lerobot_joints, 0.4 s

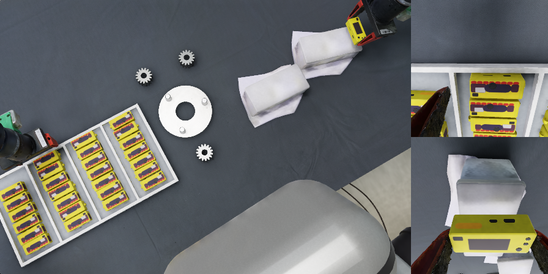R joints 25 98 -81 9 -65 120, 357 -511 113, 7 26 -96, -95 30 1, 60. L joints -27 149 -107 11 78 -39, 529 282 57, 0 1 -100, -8 -100 -1, 86. Camera 217 8 919, 15 -10 -98, -55 -84 0
{"right_j1.pos": 24.6, "right_j2.pos": 97.6, "right_j3.pos": -81.4, "right_j4.pos": 9.0, "right_j5.pos": -65.3, "right_j6.pos": 120.4, "right_grip.pos": 69, "left_j1.pos": -26.9, "left_j2.pos": 148.7, "left_j3.pos": -106.7, "left_j4.pos": 11.1, "left_j5.pos": 78.0, "left_j6.pos": -39.0, "left_grip.pos": 99}

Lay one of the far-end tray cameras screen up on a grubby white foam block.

{"right_j1.pos": 22.0, "right_j2.pos": 98.7, "right_j3.pos": -82.7, "right_j4.pos": 8.1, "right_j5.pos": -62.8, "right_j6.pos": 120.3, "right_grip.pos": 54, "left_j1.pos": -25.0, "left_j2.pos": 149.9, "left_j3.pos": -108.9, "left_j4.pos": 11.8, "left_j5.pos": 76.4, "left_j6.pos": -37.9, "left_grip.pos": 100}
